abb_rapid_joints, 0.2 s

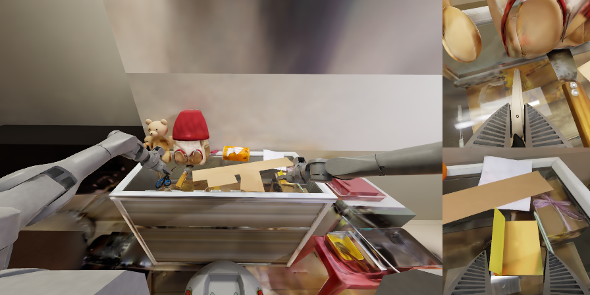R joints 37 -68 -147 -108 118 3 -35, 485 -388 25, 63 -11 -76, -18 -98 0, 94. L joints 22 54 44 -73 -51 61 -17, 548 376 20, 48 -15 -86, -30 -95 0, 22. Base. Camera -107 27 596, 87 0 -50, 0 -100 1
T_ROB_R: MoveAbsJ [37.2,-68.2,-147.3,-107.7,118.4,3.0,-34.8], vmax, fine, tool0;
T_ROB_R: g_MoveTo 93.8;
T_ROB_L: MoveAbsJ [22.1,53.6,44.3,-73.2,-50.5,60.8,-16.8], vmax, fine, tool0;
T_ROB_L: g_MoveTo 21.6;
Set_base [0.0,0.0,0.0];

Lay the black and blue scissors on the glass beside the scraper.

T_ROB_R: MoveAbsJ [36.0,-67.2,-146.9,-106.8,118.9,3.7,-34.5], vmax, fine, tool0;
T_ROB_R: g_MoveTo 93.4;
T_ROB_L: g_MoveTo 17.2;
Set_base [-0.1,0.0,0.0];
